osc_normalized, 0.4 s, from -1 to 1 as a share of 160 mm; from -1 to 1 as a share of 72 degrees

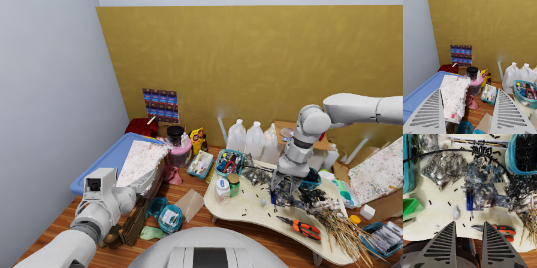R 459 -312 124, -5 2 -100, -27 -96 0, 59. L 406 250 286, 94 1 -35, 1 -100 0, 118. Base. Camera 39 23 713, 81 1 -59, 1 -100 0

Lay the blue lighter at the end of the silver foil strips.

done
